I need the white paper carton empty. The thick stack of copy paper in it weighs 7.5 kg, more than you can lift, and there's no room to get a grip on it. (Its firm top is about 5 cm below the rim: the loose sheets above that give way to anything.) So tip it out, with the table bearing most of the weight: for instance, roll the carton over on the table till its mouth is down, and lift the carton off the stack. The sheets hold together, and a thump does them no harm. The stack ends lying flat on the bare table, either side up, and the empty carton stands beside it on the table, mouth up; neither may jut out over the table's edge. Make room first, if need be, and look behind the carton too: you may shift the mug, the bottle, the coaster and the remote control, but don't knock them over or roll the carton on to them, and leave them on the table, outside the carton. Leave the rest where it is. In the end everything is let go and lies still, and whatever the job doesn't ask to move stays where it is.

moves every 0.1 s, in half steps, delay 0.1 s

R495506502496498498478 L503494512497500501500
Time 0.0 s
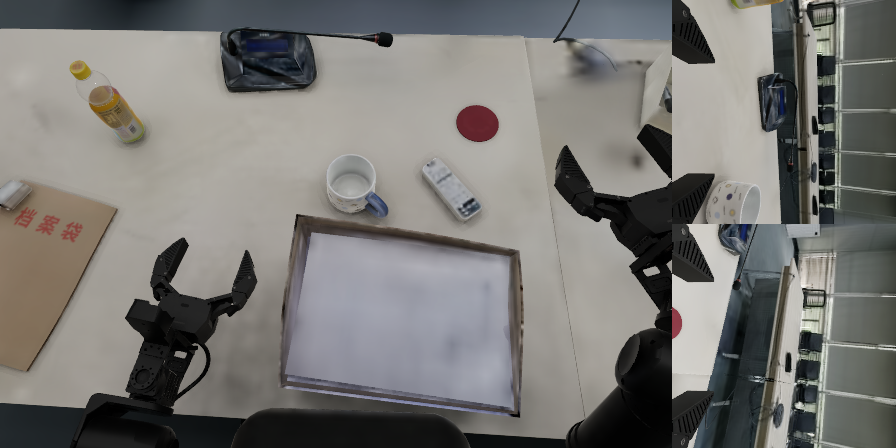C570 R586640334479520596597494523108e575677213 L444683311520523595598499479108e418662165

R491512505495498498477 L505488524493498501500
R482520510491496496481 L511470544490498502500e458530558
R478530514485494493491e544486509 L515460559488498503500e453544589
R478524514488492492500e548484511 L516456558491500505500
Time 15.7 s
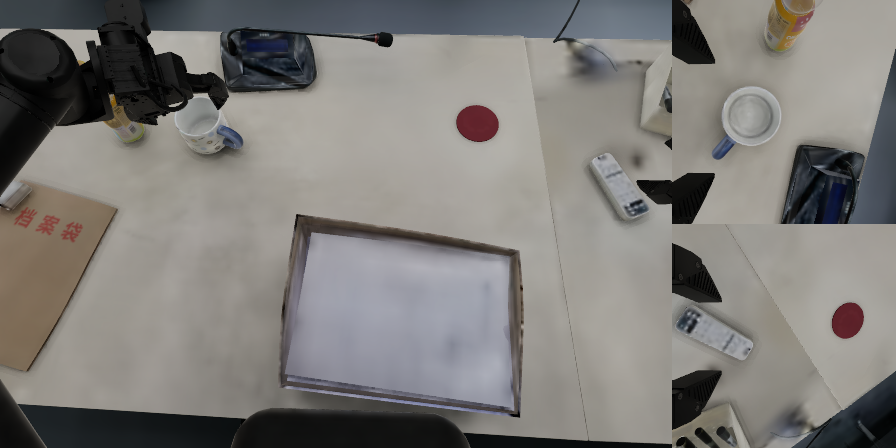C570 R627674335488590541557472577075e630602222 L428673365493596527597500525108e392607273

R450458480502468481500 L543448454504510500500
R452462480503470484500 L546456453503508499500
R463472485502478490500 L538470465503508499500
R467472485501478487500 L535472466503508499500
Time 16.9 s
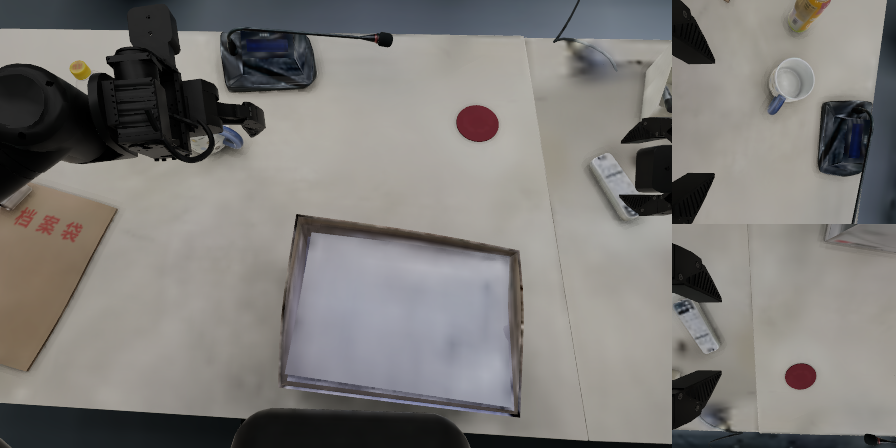C570 R604655325493592540500460592075e629588213 L449654341497594533599499512108e383600265

R465474484501478487500 L536476464504508500500e497470492
R458470481503474484500 L541476453503508499500e498466490
R464476484503478488500 L533478462502506501500
R465480480500478489500 L532486459502506501500
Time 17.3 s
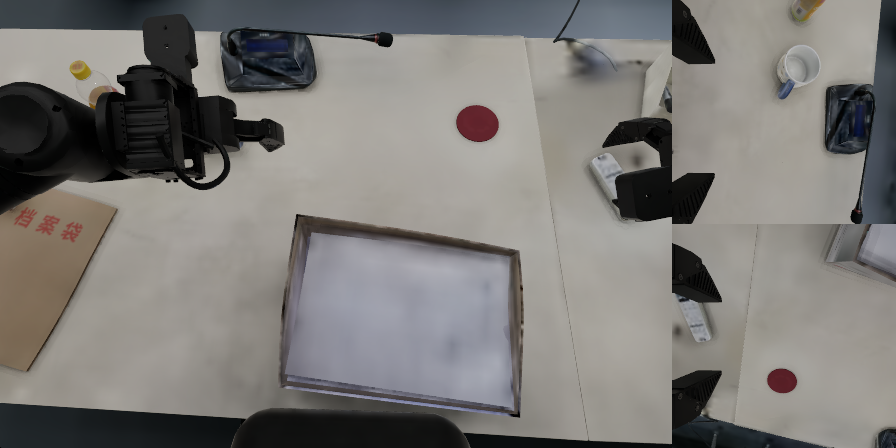C570 R595649321495592540478460589075e628584211 L458648332500594535600498506108e383595263

R460480473500472485500 L542490446504508502500
R467484481503478488500 L536492455502508501500
R469490477500480489500 L533500456502508501500e502480496
R464494468499474487500 L537506447504506500500e502478496
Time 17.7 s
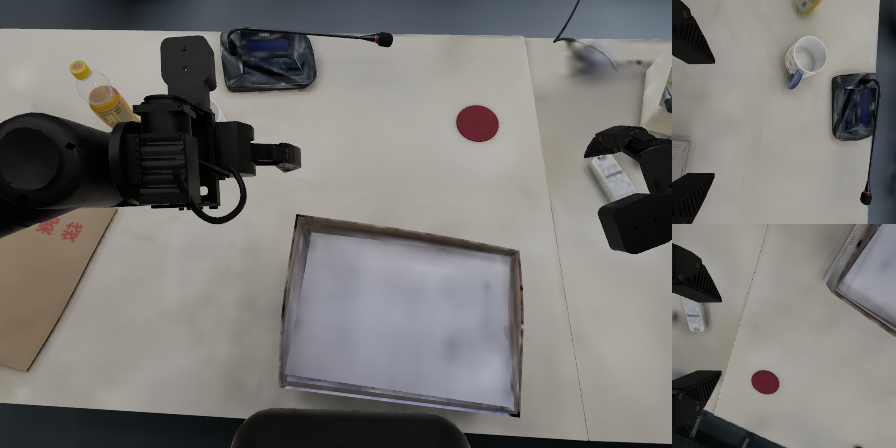C570 R588647316496592539461463584075e628582210 L464646323501593536600498503108e383593263

R469494473500478489500 L531508450502508501500
R472500470500480489500 L531510450502508501500
R465504462500474485500 L536512444502508501500
R469504466501478487500 L532512449501508503500
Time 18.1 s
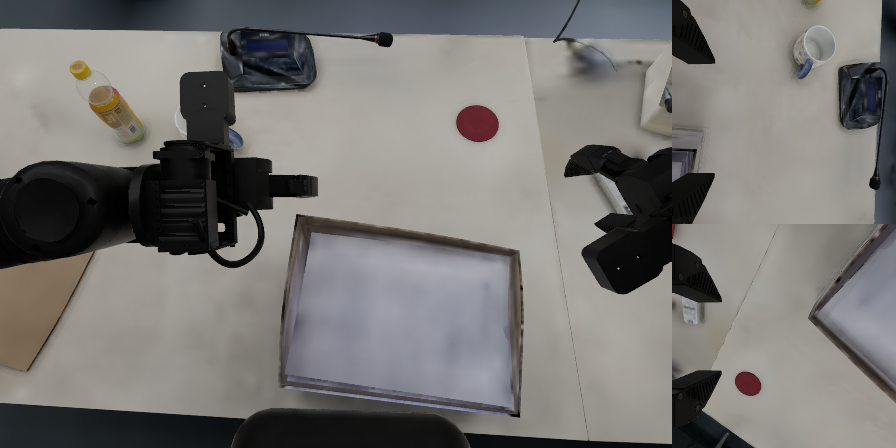C570 R581646310498592538444467576075e627580208 L470648314502592538600498499108e383591263

R466504465501476487500 L530514452504508502500
R461506456498470484500 L536520444504508500500e516480509
R471506467498478490500 L527518455500508500500e515476507
R470504469500478489500 L517520468501508503500
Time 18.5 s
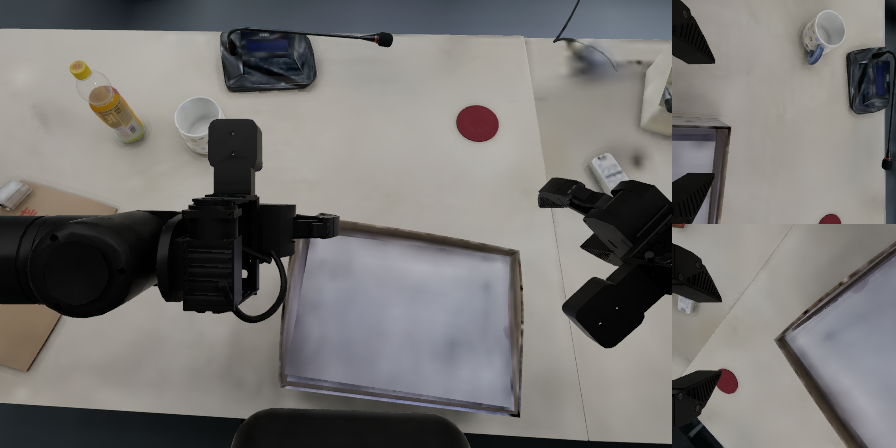C570 R574648302500593538428473564075e626578206 L477651304504592540600498494108e386589264

R461508456500470485500 L520526470502506501500
R471504467500480489500 L517522472
R474506471500480489500 L510530483499504502500
R465510462500470485500 L509540489502506501500e512498512
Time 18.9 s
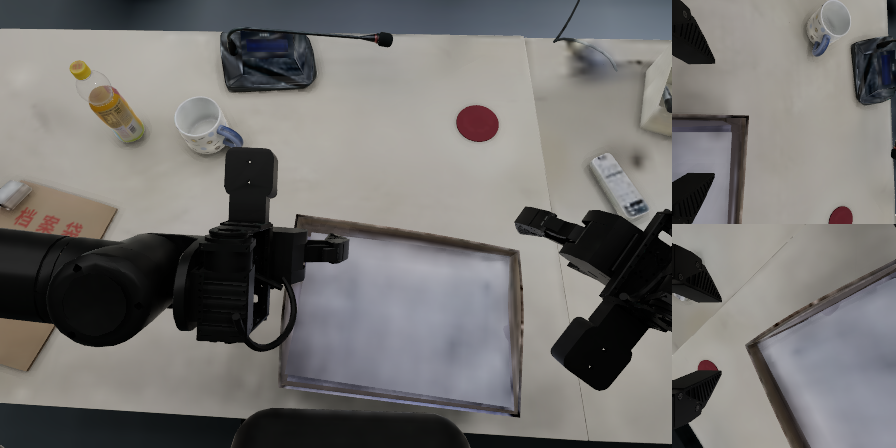C570 R568649295501593537418479553075e626577206 L479654299505591541600499491108e387588266

R461528460497464481500 L508550486499506502500e510500511
R471540472497466483500 L502546495501504503500
R480530482497478492500 L502530495
R491528491498484495500 L501520492
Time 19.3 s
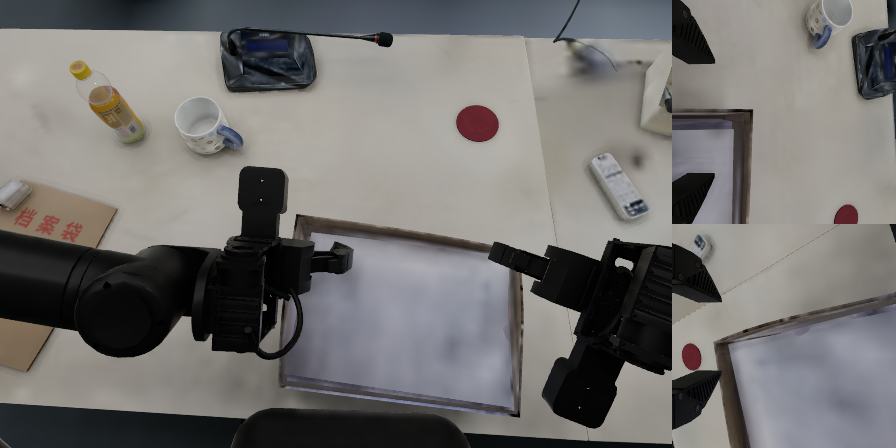C570 R562654289504593538406491532075e627580211 L481662299505590543599500488108e389589268

R495530498499484493500 L503510497e506486501
R493532497496486494500 L502510495e507480499
R496526498498488495500 L499506497
R496522498500490496500e502512514 L502506496
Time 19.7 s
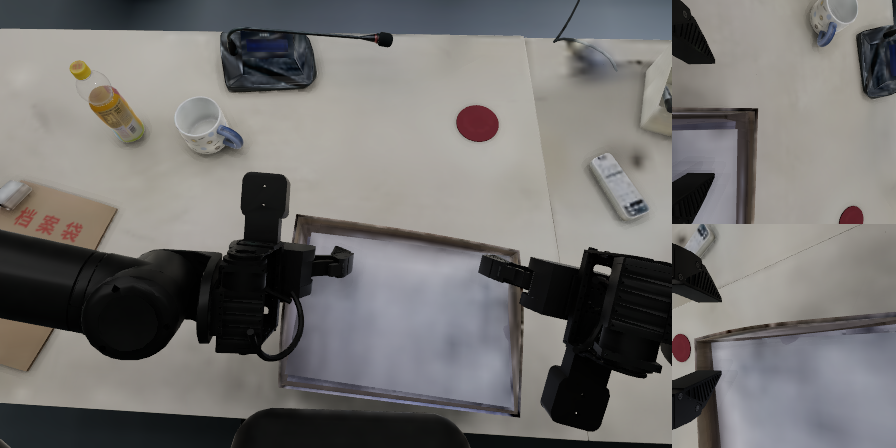C570 R561660288505593537402496522075e628583215 L481664298505591542599500488108e390588268

R498516499499494497500 L503504497500502500500
R496514498498494499500 L503502497
R498514499499494497500 Le505484498
R498514499499494497500 Le505480498
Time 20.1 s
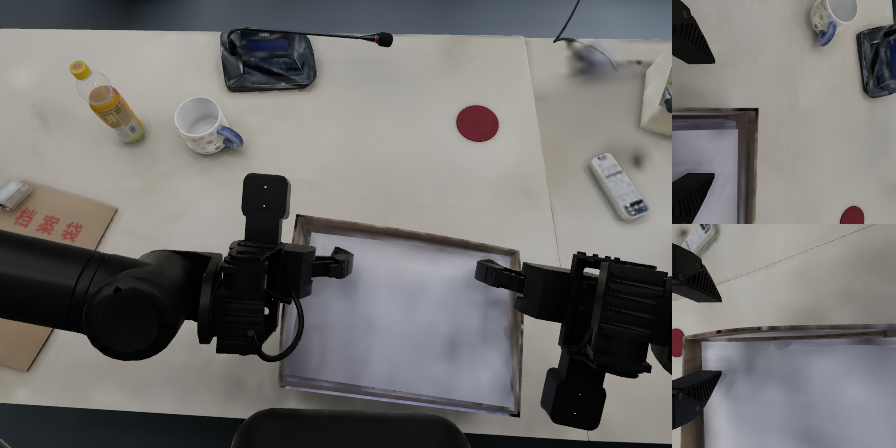C570 R560663288505593537401498517075e629585217 L481665298506591542599500487108e391587268

R498516499499494497500
R499510502
R498504499
hold
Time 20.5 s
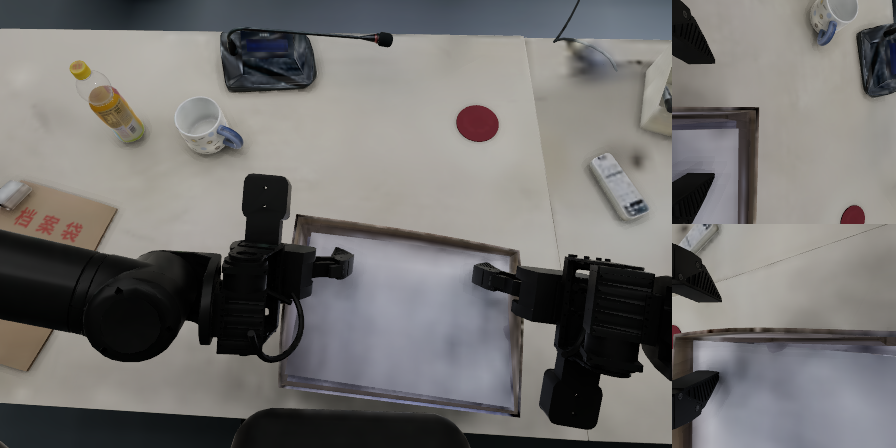C570 R560665288505593537401500514075e629588219 L481665298506590542599500487108e391585268

hold
hold
hold
hold
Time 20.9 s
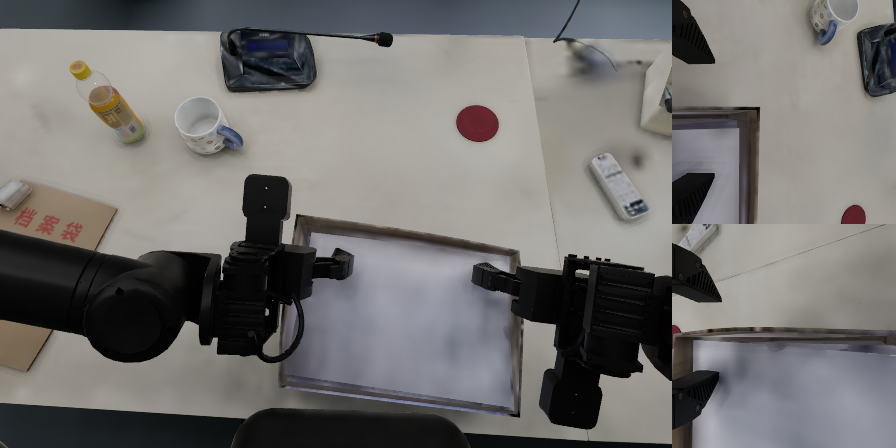C570 R560665288505593537401500514075e629588219 L481665298506591542599500487108e391585268

hold
R504502506500500500460 L502502510500502500460
R510506511500500500460 L504506520500502500460
R509508513500500500460 L504506526500500500460
R511508509498500499472 L503506523500500500460
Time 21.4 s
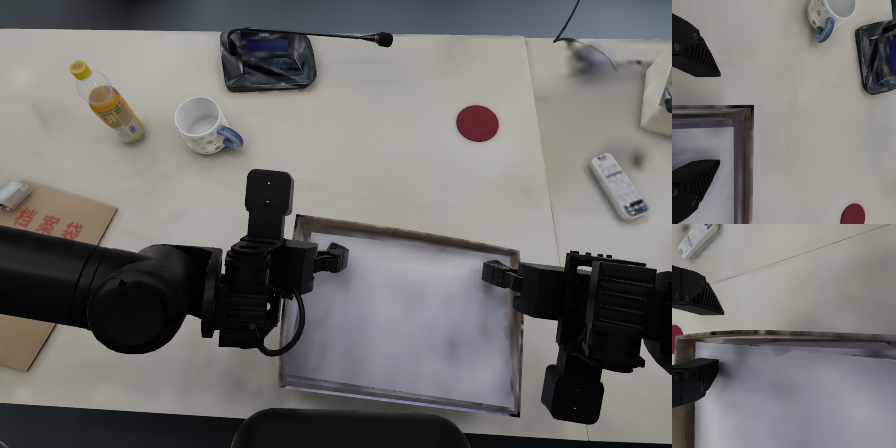C570 R561665289505593537401500513042e629589219 L482665300506591542599500486079e392585268

R506504507498500499484 L501504518500500500460
R504502506500502500492 L501504512500500500460
R505500509 L503502508500500500472
R510498511502502501500 L506500507500500500485
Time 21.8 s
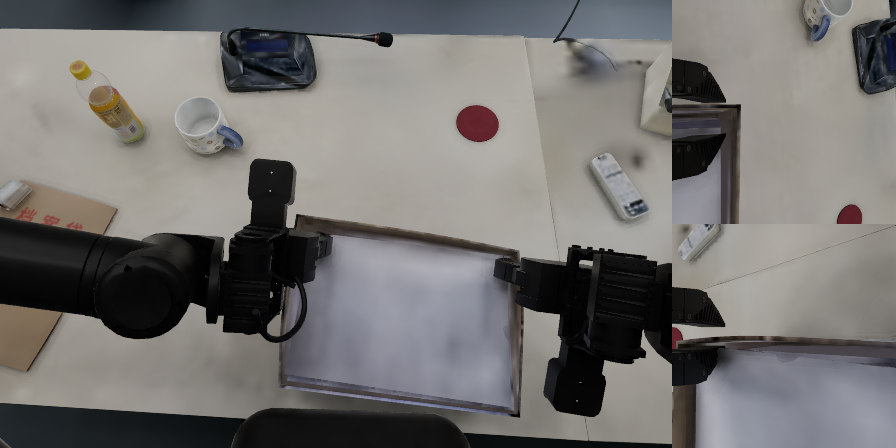C570 R562666290505593537401500514021e629590220 L482666303506591542599500486030e392585269

R511494514504504500500 L506498505501500498494
R512492517505504498500 L510496502
R513490519505504498500e501508503 L512496503
R512490521505504498500 L512494503
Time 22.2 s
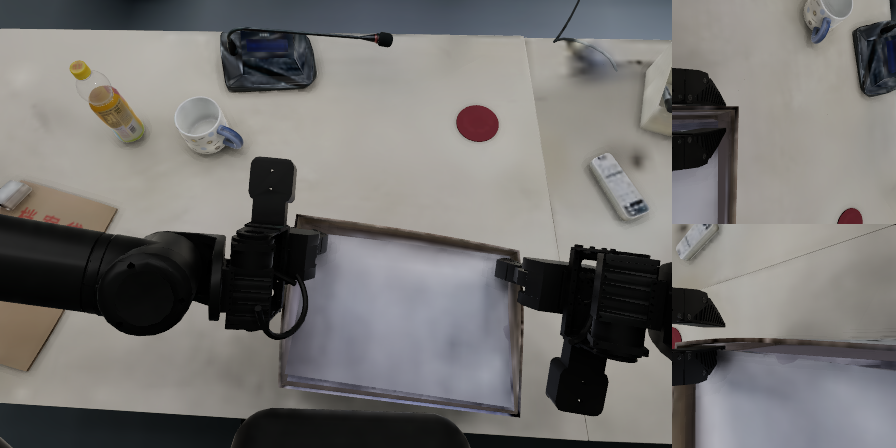C570 R563667290505593537401500514021e629588219 L482666304505591542599501487023e393585269

R512490523505504498500 L512494503503502497507
R513490524505504498500 L514494504
R514490526507506499500 L515494507e506490501
R516490527508506497500 L515494507502504495500e506490501
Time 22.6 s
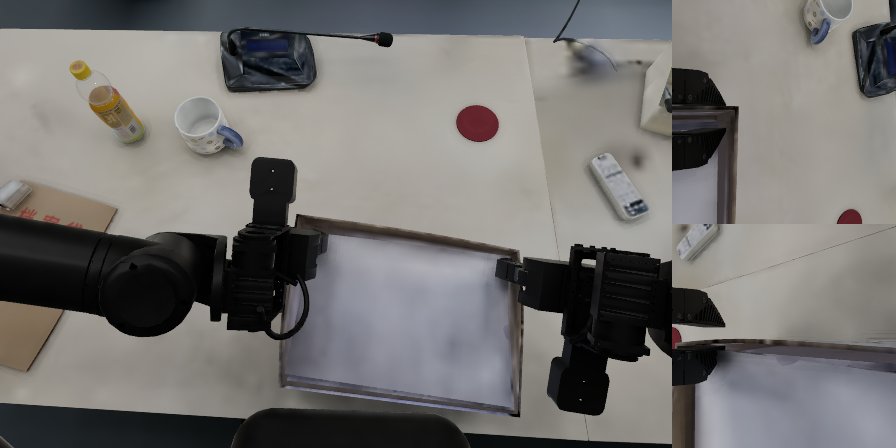C570 R563667290505593536401500513021e629590219 L482666304504591542599501487023e393585270

R519488531508504497500 L517494510502502495500
R520488533508504497500 L519494511504502495500
R522488539508504497500 L520494514504502495500
R524488539510504498500 L523494513504502495500
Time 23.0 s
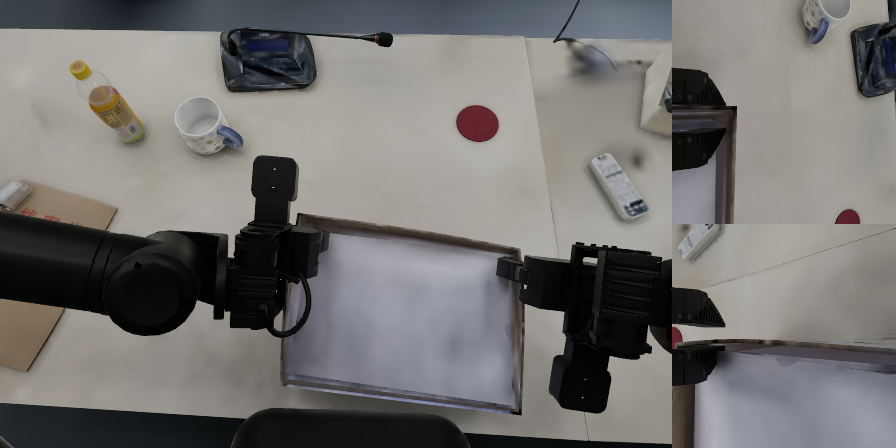C570 R563667291505593537401500512021e629590220 L483666305504590543599501488023e394583270

R525488542510506498500e498490499 L525492513504502495500
R528488541508506497500 L524492515504502495500
R528490541508504497500 L526492516504502495500
R526490540510504498500 L526492516504502495500
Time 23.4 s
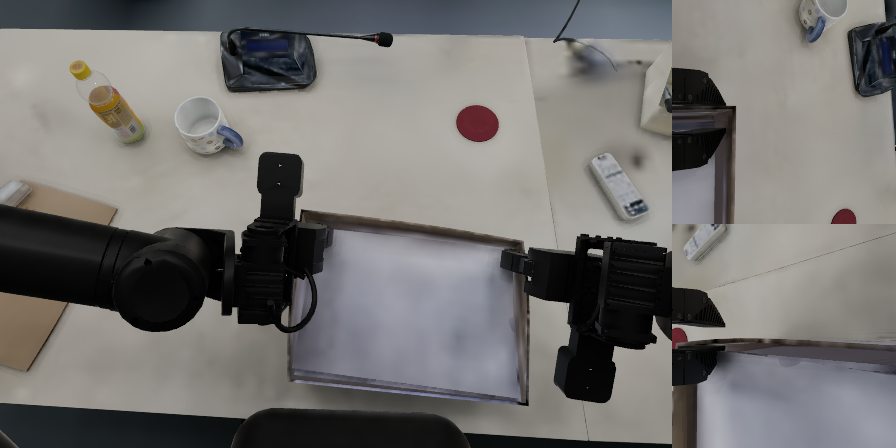C570 R565666294505592538401500512021e629590220 L484666306504590543599501488023e396583271

R500500500500500500500 L500500500500500500500
R500500500 L500500500
L499500497
L497500497
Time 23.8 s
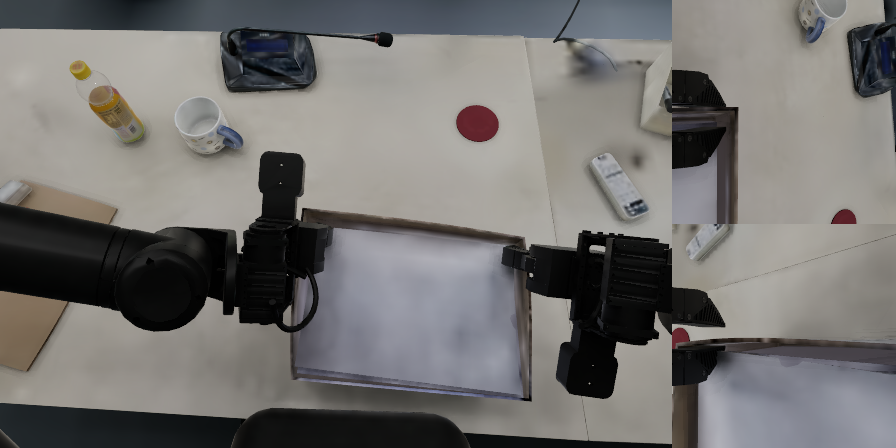C570 R565666295504592538401500511021e629590220 L484666306504590544599502488021e396583271

L497500497
hold
hold
R506498507503500499500 L498498504503498497514
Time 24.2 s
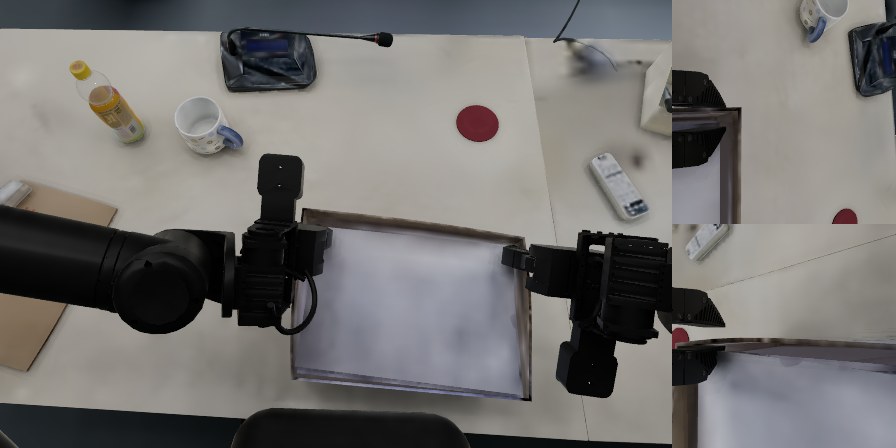C570 R565667295504592538401500511021e629591220 L484666306504590543599501488020e396583271

R509494513505500498500 L500496504504498495500
R510492516505502498500 L502498501501500498496
R513490519505504498500 L503498503501500498490
R515490520507504499500 L503498503501500498491
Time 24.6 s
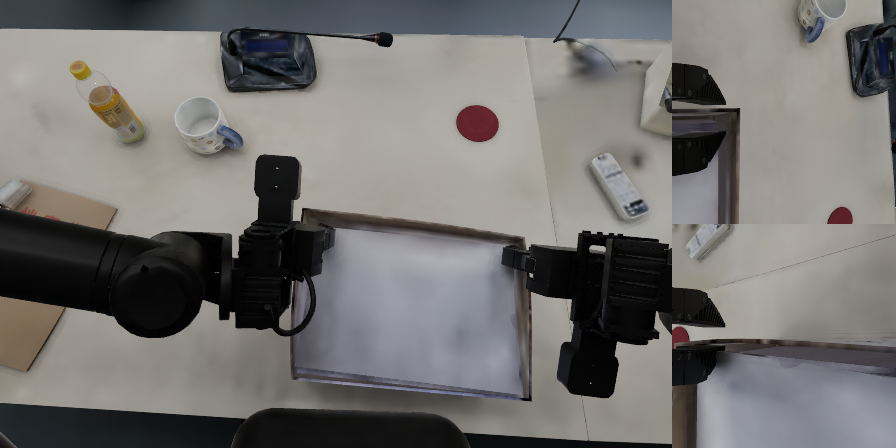C570 R565667295504592539401500511021e629590220 L484666306505589545599500489026e395583271

R516488523507504499500 L503496503
R518488523506504496500 L502496505
R517486525506506496500 L502496505
R518486528508506497500 L504498506
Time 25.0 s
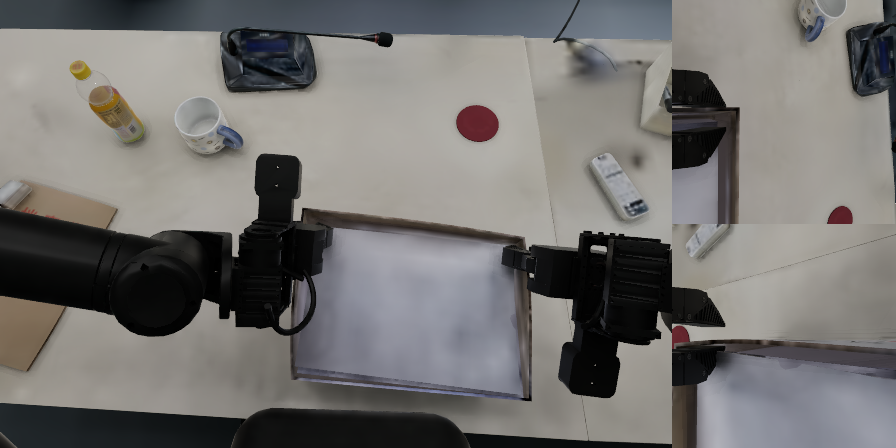C570 R566667296503592539401499510021e629590220 L484666306505589545599500488021e395583271

R520486529508506497500 L506498507
R523486532508504497500 L507498508503498499500
R524486535508504497500 L509498509
R527486538511506496500 L511498509
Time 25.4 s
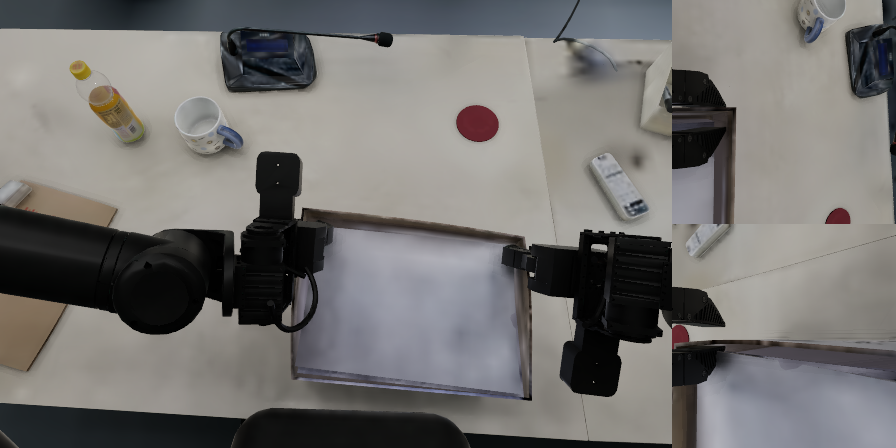C570 R566667296503592538400499510021e629590220 L484666307505589545599500490021e396583271

R500500500500500500500 L500500500500500500500
R500500500500500500500
R498498495
R496498494
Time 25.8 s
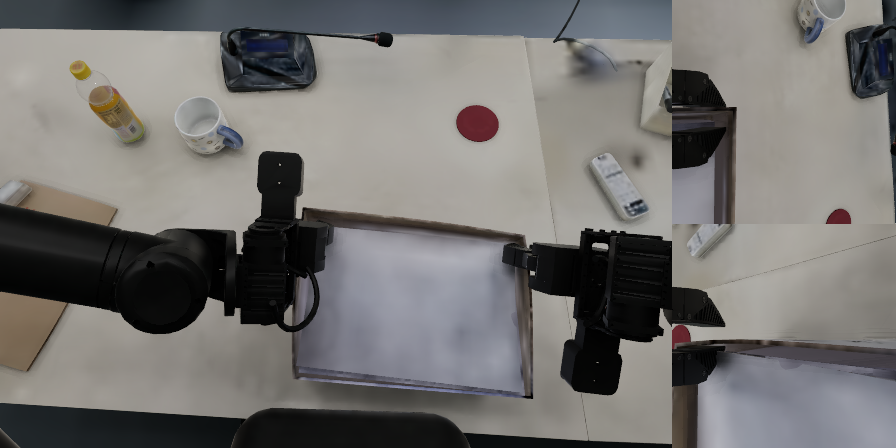C570 R566667296503592539400499510021e629590220 L484666307504589545599501490021e397583272

R498500495
R497500497
R497500497
R499496502501500498500 L500498509
R502494505503502497500 L500496515503498499500
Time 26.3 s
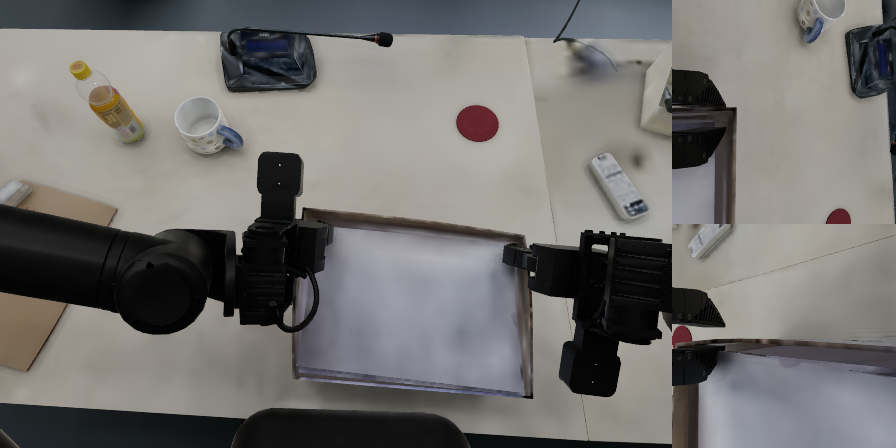C570 R566666296503592540401499510021e629589219 L484666307504589545599500489021e396583271

R503494508 L501492518
R504492511503502497500 L502490521503496497500
R505492513 L501488522506496496500
R504492515 L502488525506496496500
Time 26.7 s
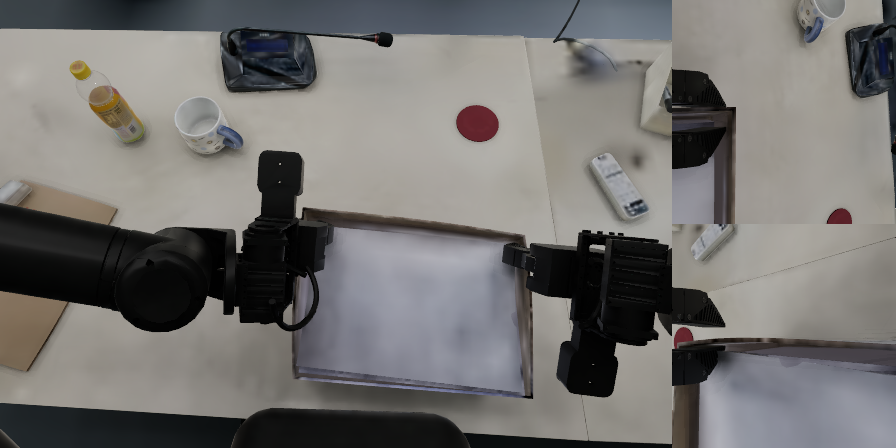C570 R566666296505592540401501510021e629591220 L484666307504589545599501489021e396583271

R506492516 L501488527506496496500
R505492518506502501500e499494497 L503488528506496496500
R505492522506502501500e501498498 L503486532506496496500
R509490524506504501500 L502488534508496497500
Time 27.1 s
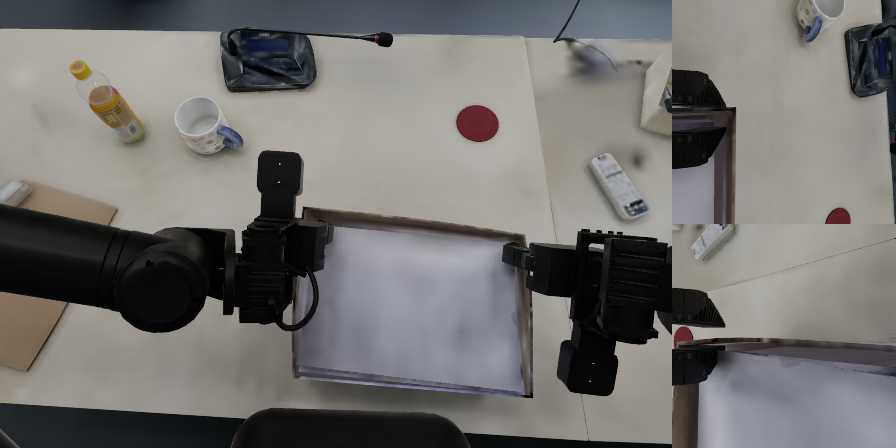C570 R566666297505591540400501510020e629592221 L484666308505589545599500489021e396583271

R508490526506504501500 L502488534507496499500
R509492528507504499500e502522505 L504488535507496499500
R510492531507502499500 L503488537508496497500
R509492533507502499500 L504490535506496496500
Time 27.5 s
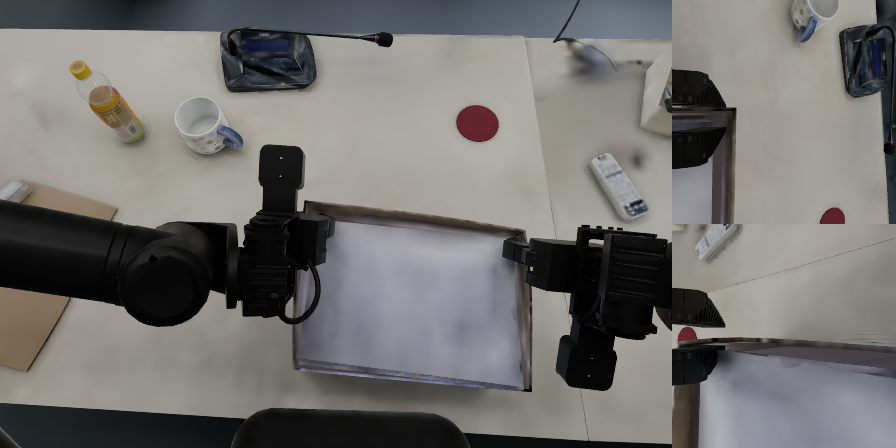C570 R566666299505591541400501510020e630594222 L485666311505588547599500489021e397583272

R509490533507504499500 L502490534505496498500
R509492533508504501500e502528505 L502492534507496499500e510490502
R510492531506504501500 L502492534507496499500
R511492529507504499500 L502492534505496498500
